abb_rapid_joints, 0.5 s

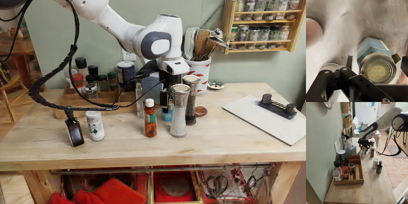R joints -5 33 0 -95 1 130 53, 679 -60 56, 0 0 -100, 86 51 0, 78. Camera 176 -568 494, 55 66 -50, 76 -65 -3
MoveAbsJ [-4.6,33.4,-0.4,-95.4,1.3,130.0,52.9], vmax, fine, tool0;
g_MoveTo 77.9;

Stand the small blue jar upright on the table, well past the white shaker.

MoveAbsJ [-4.6,32.9,-0.4,-95.9,1.3,130.1,53.0], vmax, fine, tool0;
g_MoveTo 16.5;
